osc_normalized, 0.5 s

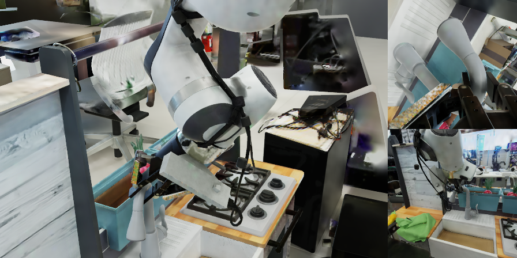R 680 -239 202, 65 15 -74, 57 55 61, 22. Camera 210 353 668, 46 -79 -40, -86 -51 0

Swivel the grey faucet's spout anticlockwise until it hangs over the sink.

[-0.099, -0.076, 0.006, 0.000, 0.012, 0.546, 1.00]
